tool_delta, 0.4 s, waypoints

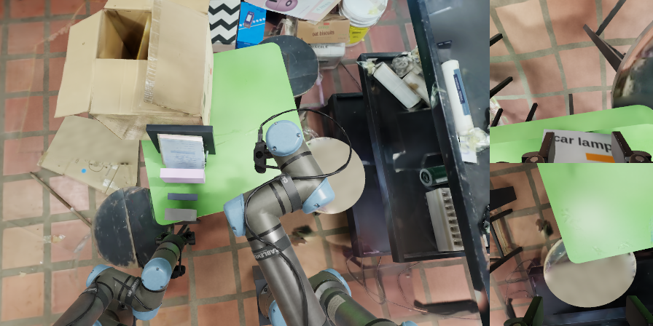R 190 892 176, 26 97 0, 3 -1 100, 75. L -186 1179 -15, 5 93 36, -100 6 -1, 54. Camera 1270, 5 98 21, 100 -5 0

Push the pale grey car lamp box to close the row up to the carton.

R500500500500500500501 L497502536496488506501
